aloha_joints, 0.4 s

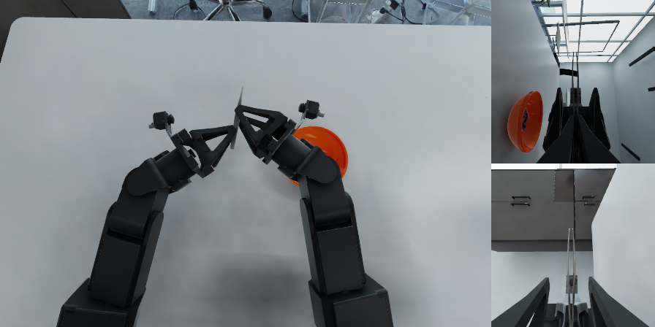R joints -17 -7 9 -84 -86 -12 41, 521 31 163, 63 77 1, 1 0 -100, 40. L joints 15 -11 -15 90 105 12 -39, 491 53 161, 58 -81 0, 0 0 100, 5. Camera 349 22 552, 21 1 -98, 1 -100 0
[0.261, -0.198, -0.258, 1.578, 1.829, 0.210, -0.689, 0.05, -0.304, -0.123, 0.157, -1.462, -1.497, -0.201, 0.715, 0.40]

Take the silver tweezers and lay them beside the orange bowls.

[0.261, -0.197, -0.258, 1.578, 1.829, 0.210, -0.689, 0.00, -0.311, -0.102, 0.191, -1.461, -1.529, -0.212, 0.680, 0.00]
